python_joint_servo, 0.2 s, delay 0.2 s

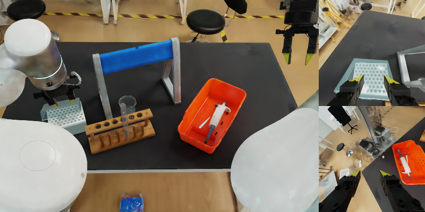R joints -139 67 -18 78 -39 -17 -54, 655 -413 323, -61 1 -79, 53 74 -41, 46. L joints 115 81 27 115 95 50 -146, 663 327 138, 30 10 -95, 32 -95 0, 43. Camera 58 23 856, 63 -3 -78, -3 -100 2
right.servo_j([-2.422, 1.168, -0.322, 1.367, -0.685, -0.300, -0.946])
right.gripper.move(0.046)
left.servo_j([2.014, 1.421, 0.473, 2.013, 1.666, 0.874, -2.549])
left.gripper.move(0.043)

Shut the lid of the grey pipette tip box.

left.servo_j([1.998, 1.412, 0.499, 2.026, 1.714, 0.890, -2.589])
left.gripper.move(0.044)
